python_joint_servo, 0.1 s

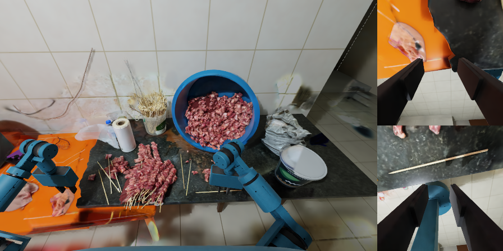R joints 132 -108 55 73 12 -116 -128, 451 -166 89, 1 0 -100, -15 -99 -1, 31. L joints -109 -66 104 -93 -29 106 -13, 469 566 63, 0 0 -100, -4 -100 0, 48. Torso joints 317. Base. Camera 60 0 798, 77 -1 -63, 0 -100 1
right.servo_j([2.309, -1.888, 0.958, 1.276, 0.216, -2.024, -2.234])
right.gripper.move(0.031)
left.servo_j([-1.907, -1.145, 1.815, -1.631, -0.502, 1.853, -0.224])
left.gripper.move(0.048)
torso.move(0.317)
base.move(0.000, 0.000, 0.000)

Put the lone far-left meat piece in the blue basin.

base.move(0.009, -0.002, -0.001)
